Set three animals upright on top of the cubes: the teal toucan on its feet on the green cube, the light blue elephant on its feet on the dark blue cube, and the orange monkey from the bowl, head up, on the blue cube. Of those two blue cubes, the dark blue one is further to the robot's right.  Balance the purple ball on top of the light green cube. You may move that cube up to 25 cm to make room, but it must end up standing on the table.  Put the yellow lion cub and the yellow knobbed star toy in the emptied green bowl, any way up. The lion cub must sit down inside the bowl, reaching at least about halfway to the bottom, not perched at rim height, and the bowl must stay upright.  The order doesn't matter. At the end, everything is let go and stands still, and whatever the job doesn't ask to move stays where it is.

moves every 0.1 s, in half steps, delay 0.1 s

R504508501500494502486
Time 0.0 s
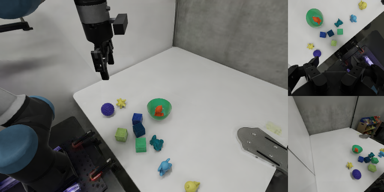C543 R467568354499600501498501400085

R508518500497488503486
R518544502494468509486
R528570503490452514490
R538600503487430521500
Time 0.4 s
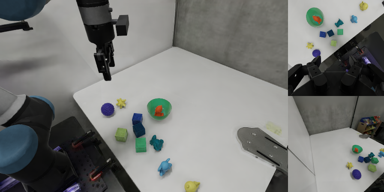C543 R468570354498600500506500400071

R547624503484414525500
R553640502483402529500
R557650503480396530500
R559654504480392532500
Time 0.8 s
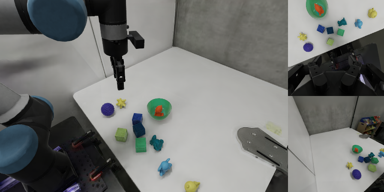C543 R475585355489599491541496409071

R559658504480390532500
R559658504479390534500
R559658502479390534500
R559658502479390534500
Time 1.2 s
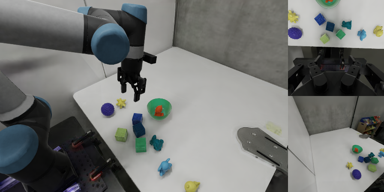C543 R482603356484596476578497437071

R559658502480390532500
R561656502480390532500
R561656504480390532500
R561656504478390532500
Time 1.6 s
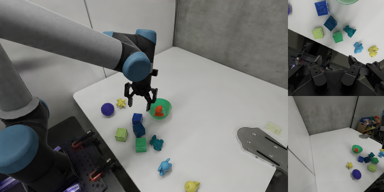C543 R489619356486592463596504473071

R561656504478390532500
R561656504478390532500
R561654504478392532500
R557644503480400530500
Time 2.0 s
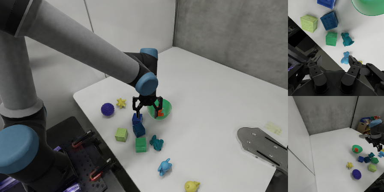C543 R498638357495587451597516517071

R551632502481408528500
R542618496484424523500
R533606489487438520500
R523586483490456514500
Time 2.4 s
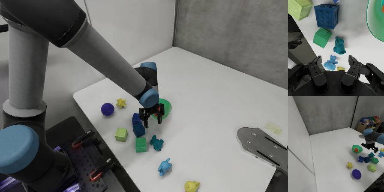C543 R505653357506583444581528551071

R513570479494472509500
R505548481497484505500
R500532484497492503500
R496518489
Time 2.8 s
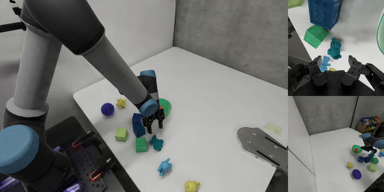C543 R507662355511582443572533561071

R496512491
R496508493
R495506495
R495504495
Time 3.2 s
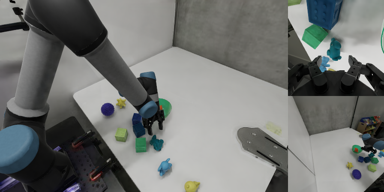C543 R508663355511582443571533562071

R497502497
hold
hold
hold
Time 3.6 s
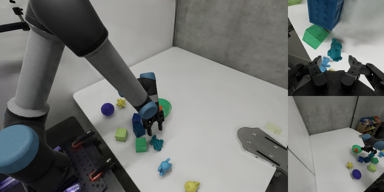C543 R507664354511581443571534562071

hold
R499506494
R497512487
R498532473
R501550461
R502558455
R504562456
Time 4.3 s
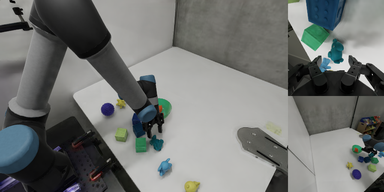C543 R507667351511581443571534562071

R505552462
R505542470
R505528481500500500460
R503518486500500500460
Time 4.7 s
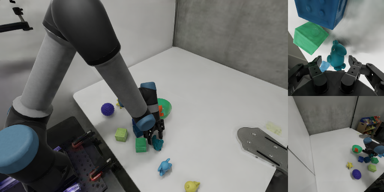C543 R507674347511581443571534562071

R502510492500500500460
R501504496
R502502499500500500460
R502500500500500500460
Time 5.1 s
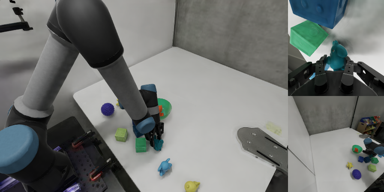C543 R507675345510581443571534562042

R502502500500500500460
R502502500500500500460
R502488500500500500460
R502474500
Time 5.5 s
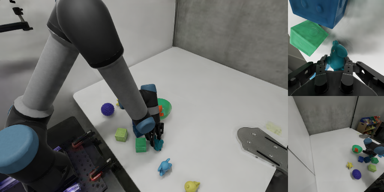C543 R507675345510581443571535562040

R501438502505498505490
R503406503508498510490
R504396507517496523490
R507394512525496535490
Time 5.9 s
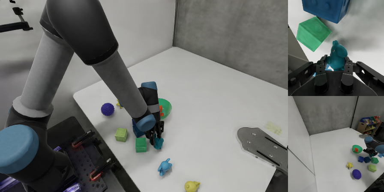C543 R507670345509582444570535563040

R508418516537494552490
R512438519548492567490
R509458521556492577490
R507468520562490585490
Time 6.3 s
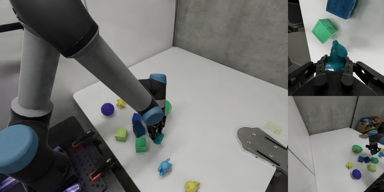C543 R508660347492589455560540569040

R498474518565490588490
R492476515567490590490
R479478509566492592490
R470480503566492592490
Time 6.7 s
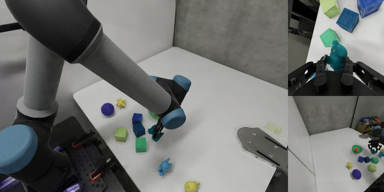C543 R507658348460589477542540582040

R457480498564492592490
R447480491564492592490
R436480485564492592490
R427480480564492592490
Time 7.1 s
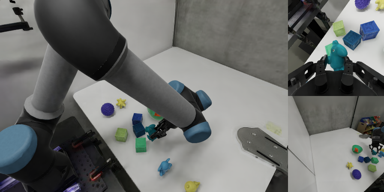C543 R501656348425566498522528593040

R427482478560492584490
R431484477556494577490
R443496480545494562490
R454508485535496550490
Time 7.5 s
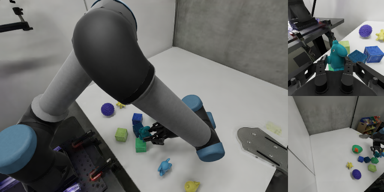C543 R493654345408539507513512598040

R470520489525498535490
R481530493515498522490
R490526498509500513490
R496518499505500505490
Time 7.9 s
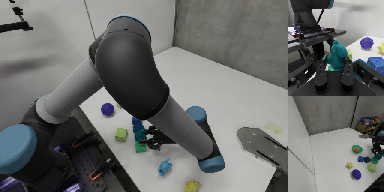C543 R488656344403522509510502599040

R500510500
R502506500
R504502501
R504502501
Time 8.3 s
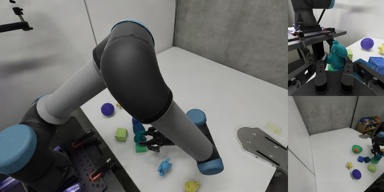C543 R488658344403520510510501599040

R504502501
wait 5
R500506502499500504490
R501514502498500508490
R501522502498500508490
R500528502499500506490
R500524502
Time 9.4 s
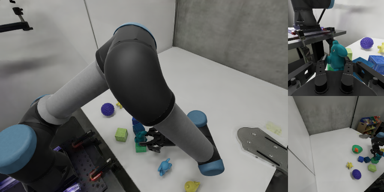C543 R488659344402519510510501599040

R498520501
R500514502
R500510502
R500506502500500500532
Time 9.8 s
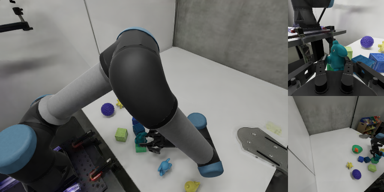C543 R488662344402517510510502599040

R498504501500500500532
R498502501500500500532
R498500501500500500532
R498500501500498502529
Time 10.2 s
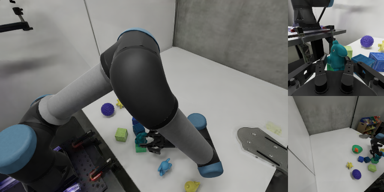C543 R488663344402518510511502599051

R498500501500498502514
hold
hold
hold
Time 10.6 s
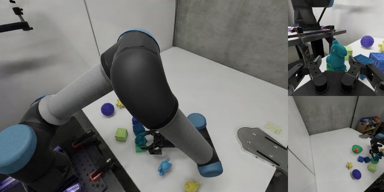C543 R488663344402517510510502599072

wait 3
R515498497
R528494496
R563488493500500498500
R593482487501500496500
R604478478502498484492
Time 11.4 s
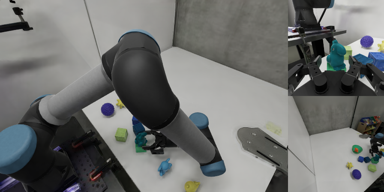C543 R491662344402517509509502600072

R604474469504494474492
R582472458507488454492
R564470447509484436490
R548466437511478418500
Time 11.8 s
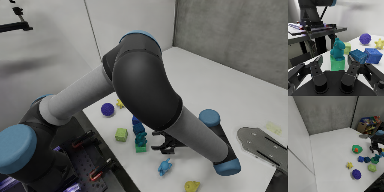C543 R504659340405529506506499600064

R538462429514474407500
R532460425514472398500
R531458423515470393500
R529456421516470391500
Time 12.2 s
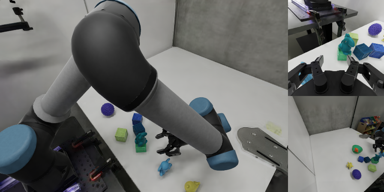C543 R508656333419559500495494600062

R529456421516470391500
R527454422513470392500
R526454424513472394500
R523464431512474406500
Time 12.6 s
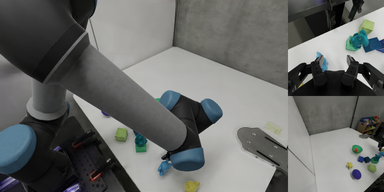C543 R511652324454589497479492598062

R521472439510478416500
R516502452508482434500
R511530464506486448500
R508542475504490466500
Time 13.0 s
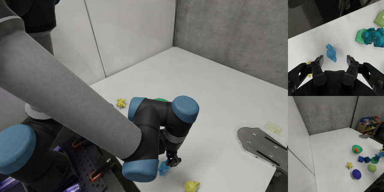C543 R514649317488599499468497595062

R504546484503494478500
R500536490503498488500
R499524494
R499514496
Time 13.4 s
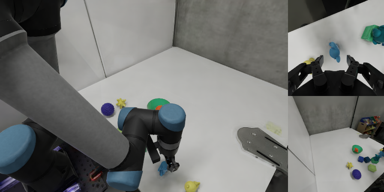C543 R515654315499600500465500594062

R499508498
R499504498
hold
hold
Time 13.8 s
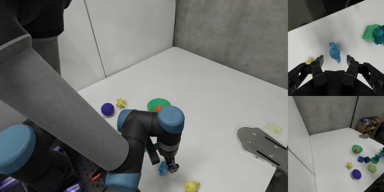C543 R515656314500600500465500594062

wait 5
R500512500
R500526500498502500500
R500548500
R500568500
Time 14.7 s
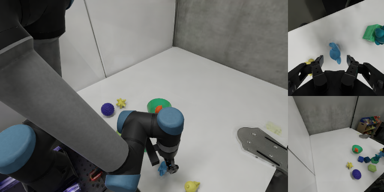C543 R515657314500600500465500594062

R500566500
R500560502
R500544502500500500460
R500528502500500500460
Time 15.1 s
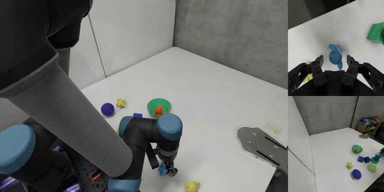C543 R515664314500600500466500594062

R500516502500500500460
R500508502
R500504502500500502460
R500502502500500502466
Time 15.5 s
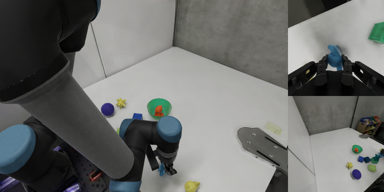C543 R515667314500600500466500594032

R500502502500500502471
R498502501500500502471
R498502501500500500471
hold
hold
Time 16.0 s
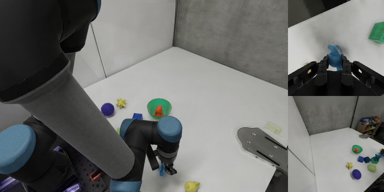C543 R515667314500600500466500594029

hold
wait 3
R498488501
R497474503
R491434512
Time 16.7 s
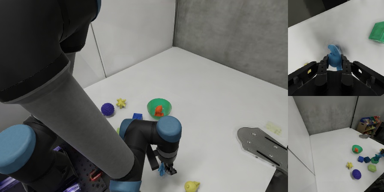C543 R515667314501600500466500594029

R486396523
R466364556
R448342586
R427346622
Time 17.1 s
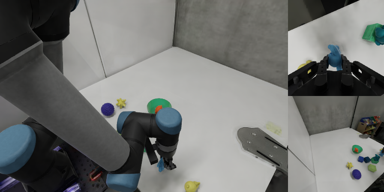C543 R514657317500600500466500594029

R411356649
R400368667
R392378678500498500490
R392390678
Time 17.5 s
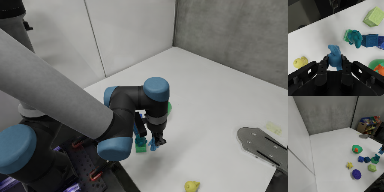C543 R504639333500600500466500594029

R393400674
R405436656
R416470638
R436530606
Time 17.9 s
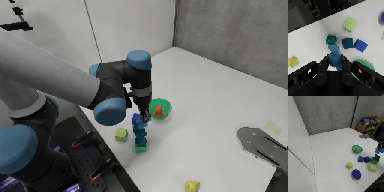C543 R490628356499600500466500594029

R452580581
R469610552
R480626530
R488610516
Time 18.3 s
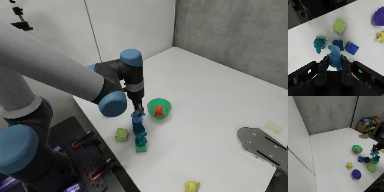C543 R485636365500600500466500594029

R492588508
R495558503
R497534503
R498516501
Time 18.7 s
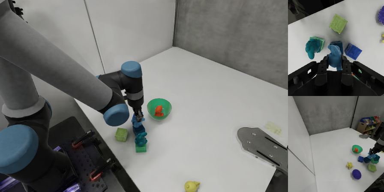C543 R484648366500600500466500594029

R498506501
hold
hold
hold
